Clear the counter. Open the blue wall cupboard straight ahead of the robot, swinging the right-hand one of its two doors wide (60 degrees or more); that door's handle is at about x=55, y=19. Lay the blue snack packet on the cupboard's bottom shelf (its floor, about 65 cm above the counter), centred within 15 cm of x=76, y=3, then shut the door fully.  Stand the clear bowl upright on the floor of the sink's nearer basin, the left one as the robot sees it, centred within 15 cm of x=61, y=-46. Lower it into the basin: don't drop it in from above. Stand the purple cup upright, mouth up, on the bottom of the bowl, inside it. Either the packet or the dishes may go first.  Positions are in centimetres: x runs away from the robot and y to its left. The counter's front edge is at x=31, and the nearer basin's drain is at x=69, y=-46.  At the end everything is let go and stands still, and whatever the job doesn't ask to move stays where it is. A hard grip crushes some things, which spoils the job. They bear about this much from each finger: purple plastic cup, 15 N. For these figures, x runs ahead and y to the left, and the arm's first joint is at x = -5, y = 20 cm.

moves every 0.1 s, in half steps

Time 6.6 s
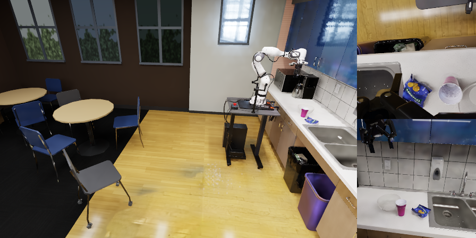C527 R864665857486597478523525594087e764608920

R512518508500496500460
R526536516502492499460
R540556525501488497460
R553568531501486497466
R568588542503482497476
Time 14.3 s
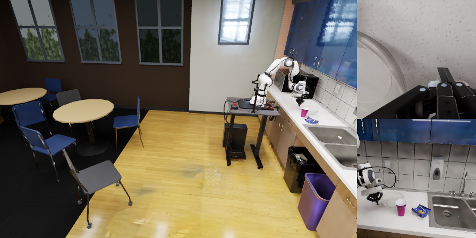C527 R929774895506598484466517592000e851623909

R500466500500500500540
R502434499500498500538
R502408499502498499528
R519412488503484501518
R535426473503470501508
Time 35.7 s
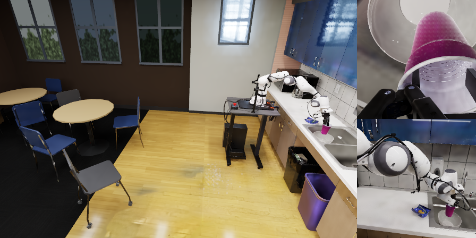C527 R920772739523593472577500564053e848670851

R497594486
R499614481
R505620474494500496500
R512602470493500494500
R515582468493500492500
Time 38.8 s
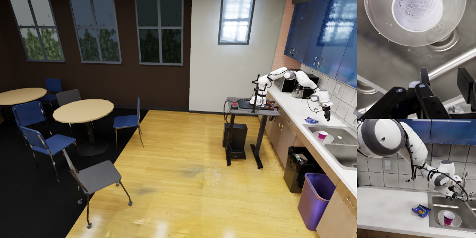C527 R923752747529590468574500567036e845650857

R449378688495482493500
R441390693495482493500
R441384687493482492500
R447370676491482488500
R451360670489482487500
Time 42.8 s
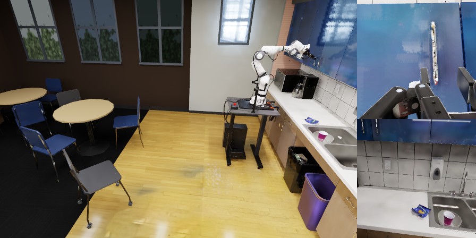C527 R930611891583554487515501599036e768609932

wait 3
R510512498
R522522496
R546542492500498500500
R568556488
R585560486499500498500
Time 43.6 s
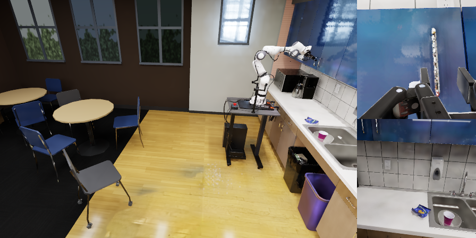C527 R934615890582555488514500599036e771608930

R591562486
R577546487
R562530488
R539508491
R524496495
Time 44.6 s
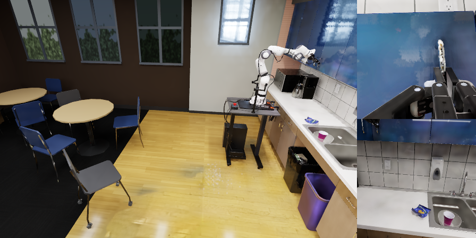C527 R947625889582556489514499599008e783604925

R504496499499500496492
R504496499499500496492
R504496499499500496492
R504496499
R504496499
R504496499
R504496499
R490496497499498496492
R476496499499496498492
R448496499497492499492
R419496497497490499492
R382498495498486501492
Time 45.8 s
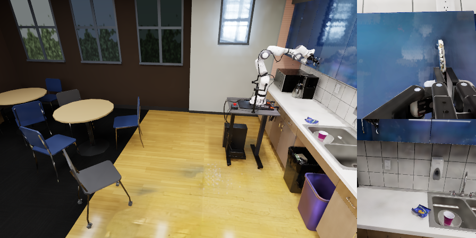C527 R945625889583555491511499599008e780604925

R353498492499484503492
R329498481501482502492
R315498472501480502492
R312498458501480502492
R313498447500480500492
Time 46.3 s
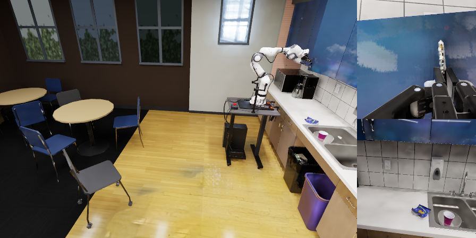C527 R918625886581559503497500600008e757613924

R320498436501482497492
R329498428499482498492
R340498417499482498492
R349498411497482499492
R359498403497482499492
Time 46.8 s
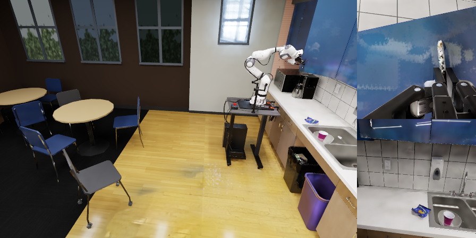C527 R891625876579560514484498599008e740624923

R367498398496482501492
R378498391496480501492
R387498388497480503492
R395498382497478503492
R405498380496478506492
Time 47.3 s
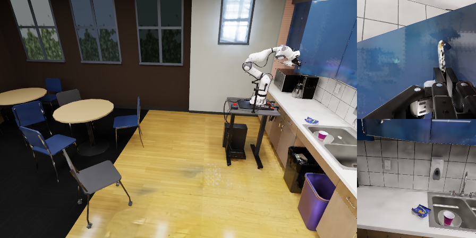C527 R865625853577560522472500596008e734630916

R415498377497476508492
R421498372497474510492
R432498376497476510492
R441498377497478510492
R451498392497480510492
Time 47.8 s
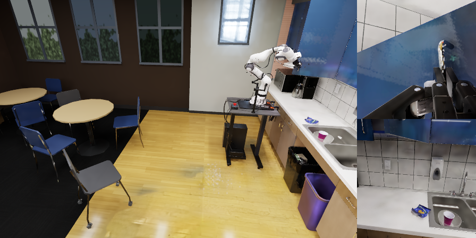C527 R853625832573560531461500592008e737627902

R460498404497484510492
R471498427497486508492
R476498445497490508492
R484498465496492506537
R488498481496496506537
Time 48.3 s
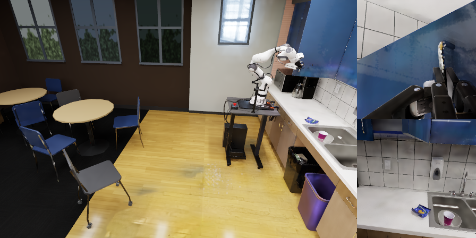C527 R848625819570562535455500589014e743625891

R490498491498496505536
R491502499498496505526
R492504501499494503517
R493504503499494503507
R493504503
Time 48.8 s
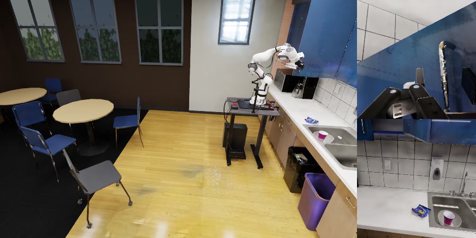C527 R847625818569564535454500589045e744624890

R496502501
hold
hold
hold
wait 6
R486490493
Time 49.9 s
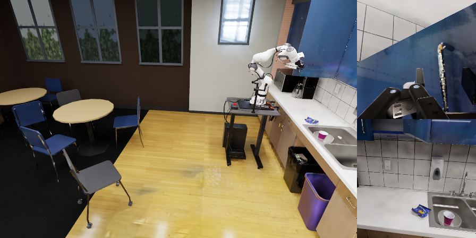C527 R847625818568564536453500588045e745624890

R473480485
R442464489500504504500
R420454493497510510500
R413468541493522526500
R416486587492536540500
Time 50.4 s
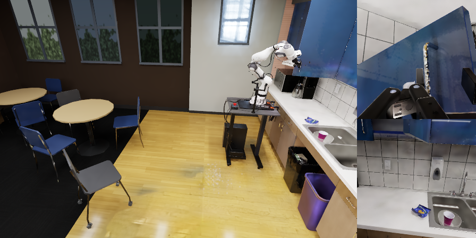C527 R835619818565568532456499590045e744623894

R424508633490546551500
R432526656488552556500
R444548664488552556500
R454560662487554555500
R487584651488552552500
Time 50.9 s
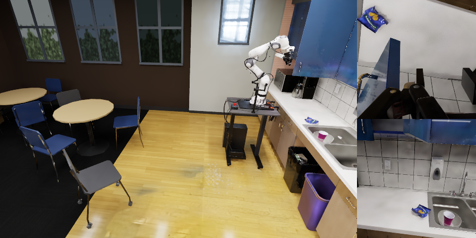C527 R824621846542590511484496599045e743622922

R515604640488550550500
R560626603491542542500
R592640569492534535500
R617644529494528524500
R630644507495522519500
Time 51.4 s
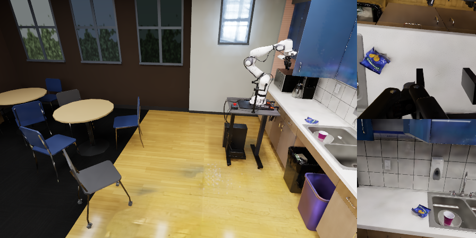C527 R838641863520598502502498600045e747622935

R637640498498520516500
R643634497500518515500
R646630500499518513500
R649628501501518513500
R647630496500522511500
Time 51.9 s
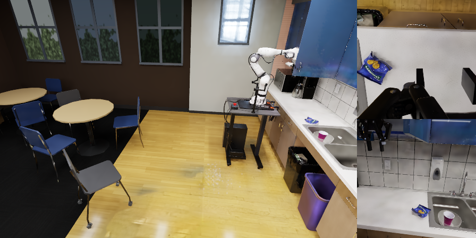C527 R864665862509600500510499600045e760612929

R642632489500524511500
R634638475499532509500
R627642463500536504500
R617646447499544503500
R608646436497550499500
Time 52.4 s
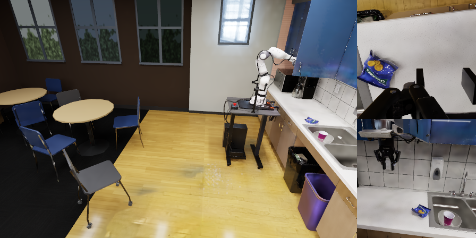C527 R888690856504600498527501596045e783603918

R596644421497556497500
R586640408493560494500
R572638394493566492500
R564638384490570491500
R557638378489570489500
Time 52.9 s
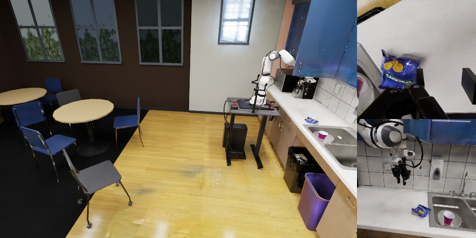C527 R901715841506600494556501583045e806602906

R555636377489572489500
R555638377489570489500
R557638377489566487500
R561638381489558489500
R560638386492550490500
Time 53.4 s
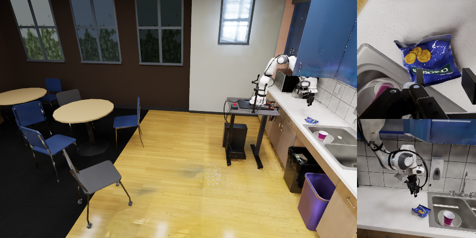C527 R911744818507599485585502552045e830613888

R559624404493536492500
R557608415495526493500
R549580438495518493500
R541556452497514493500
R528526467497512493500
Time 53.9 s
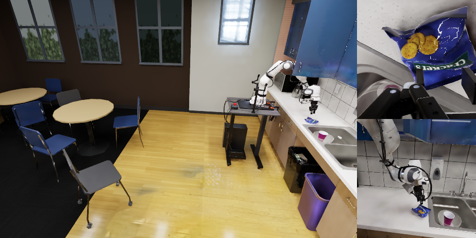C527 R918763806506598482590503543045e845628878

R518506480499510492500
R510494487499510492500
R506490493500508494500
R503490497500508494500
R501492497500508494500
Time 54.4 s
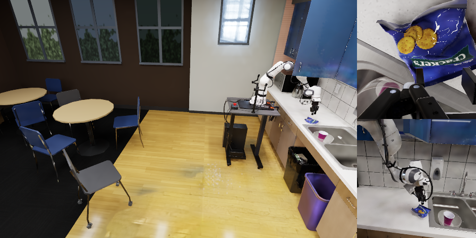C527 R920764804506598481591502542045e846630877

R500492500500508494500
R499494503500506496500
R498496507
R497496510
R497496508
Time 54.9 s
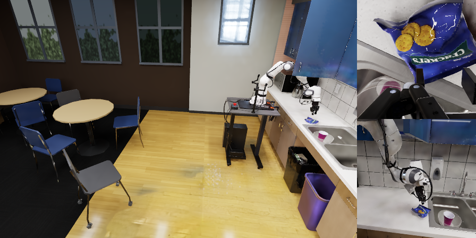C527 R920764803508598481592500539045e846630876

R496496506
R495496504
R495496504
R497496503
hold
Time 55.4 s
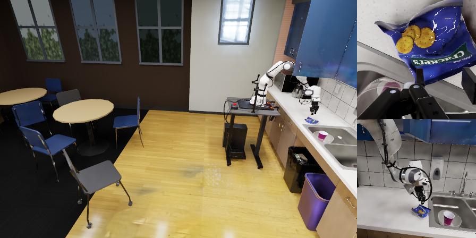C527 R920763804508598481592500539045e845629877

hold
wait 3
R502518495
R505536490
R507568484
R511596479
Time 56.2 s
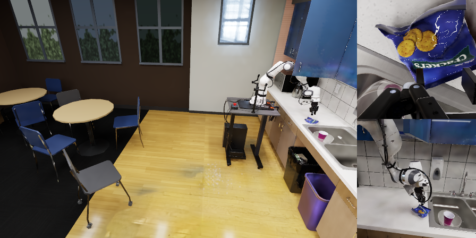C527 R919766804508598481592500539045e846631876

R513604480
R517602478
R521584481
R521566481
R519554484
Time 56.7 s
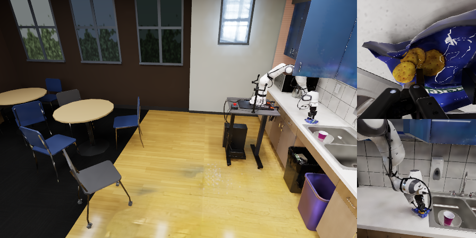C527 R919781803507598481592500539045e851639872

R518548484
R516536485499500498460
R516528485499500498460
R515526488500500500460
R512528491502500499468
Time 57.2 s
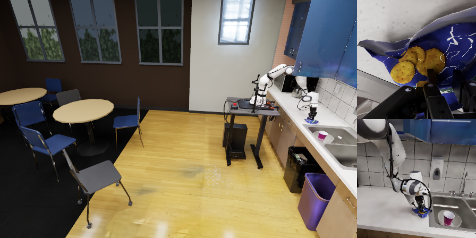C527 R919782802508598481592500539019e852641871

R510530494502500499478
R510530494502500499484
R510530494500500500486
R509526494500498500488
R509524494500498500489
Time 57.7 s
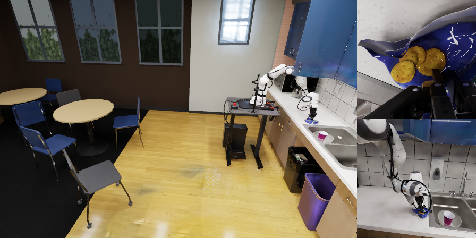C527 R920783802508598481592500539010e852641871

R509524494500498500489
R509524494500498500489
R509524494
R509524494
R509522494
R509522494
R509522494
R509522494
R509522494
R509522494
R509522494
R509522494
R509522494
R509522494
R509506494
R509488494
R507452497
R504416500
R500374526499496498490
R490344556499494498490
R478342601499490496490
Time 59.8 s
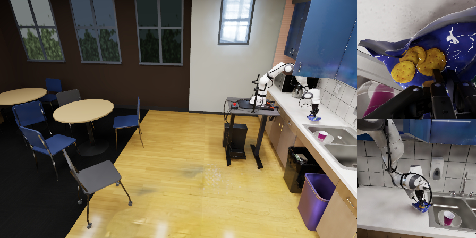C527 R923768803513597479592496539010e847633875

R467350635498486494490
R458364661498484494490
R454374667494484491490
R453378665494486490490
R451380659493488488490
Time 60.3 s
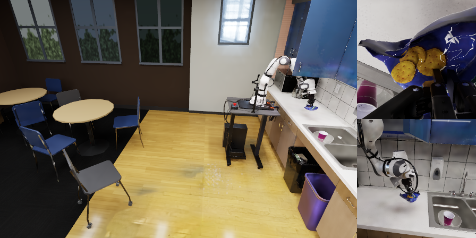C527 R922745830521596479587492549010e832614892

R454376651492488486490
R456370644492488484490
R460358632493486483490
R460350623493486483490
R463340607494486485490
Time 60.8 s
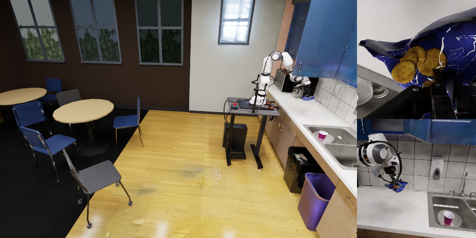C527 R920721855533592477581485557010e808603906

R463334596492488486490
R467326580492488486490
R468322566495488487490
R473320547495488487490
R478320537496486489490
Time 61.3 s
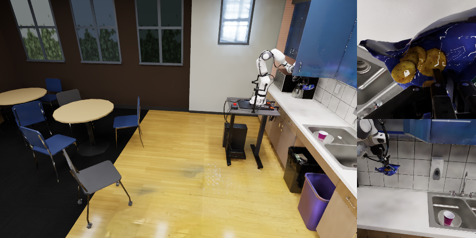C527 R918692867543587476575480563010e783603915

R485318521496484489490
R492316512496484491490
R496316506498484490490
R500318504499484492490
R501320504499484492490
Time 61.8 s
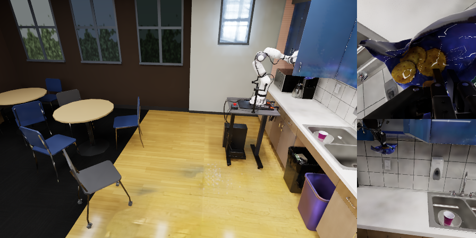C527 R916654869554580475567476570010e767607917

R503320503499484492490
R513322499497482493490
R518322497497482493490
R541332490497482493490
R564340483498484494490
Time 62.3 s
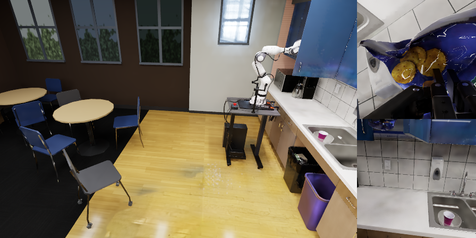C527 R917620869563574477559473576010e767607915

R603370472499486496490
R633394462499488498490
R658432455500490500490
R671456449499490503490
R676482450500492504490
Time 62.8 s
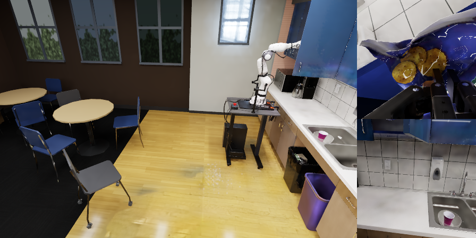C527 R938605863568571480554471579010e788603910

R678494449498494505490
R674502451497496503490
R672504451
R655516458
R642526461
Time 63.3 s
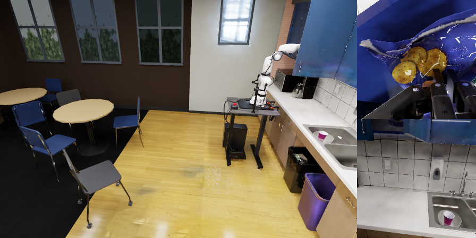C527 R967609855567572482553471579010e816605906

R605534471
R574536480
R542528486
R522520491
R509510494
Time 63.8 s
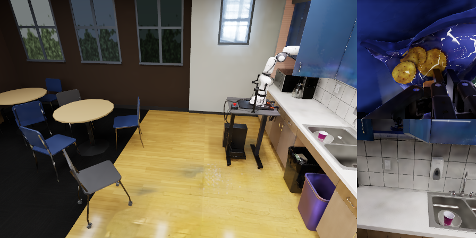C527 R978616852567572481553472580010e828609904

R504512494
R505512496498496501520
R503512497498496501520
R503512497498496501520
R502508495498498501511
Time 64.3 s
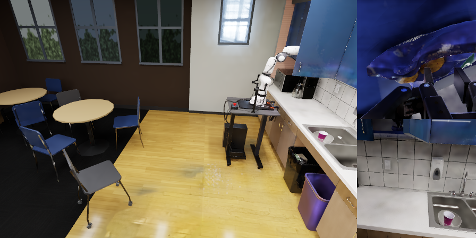C527 R978618852567572481553472580029e828609904

R503504497
R503500497
hold
hold
hold
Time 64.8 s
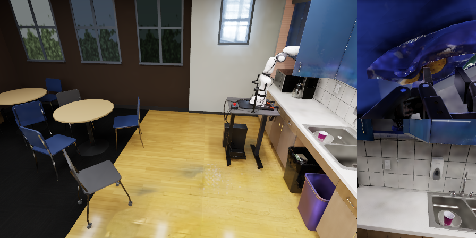C527 R978618851567572481553473580030e828609904

hold
hold
hold
hold
hold
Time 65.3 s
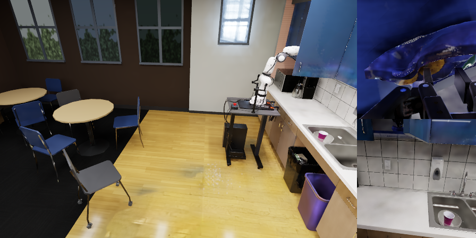C527 R978618852567572481552473581030e828609904

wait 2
R488486503
R477474507
R449450514
R425430521500498500500
R385426530494494502470
R355430536491490504470
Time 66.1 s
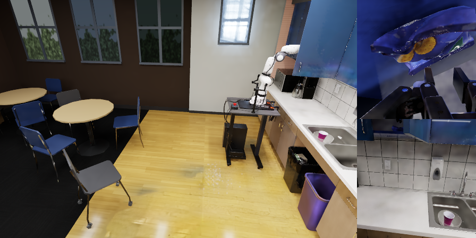C527 R971606853569569481551472582022e820606905

R324458544483482505473
R303484550478476504483
R288508556474472504493
R284518562470470501500
R282524558471468498500
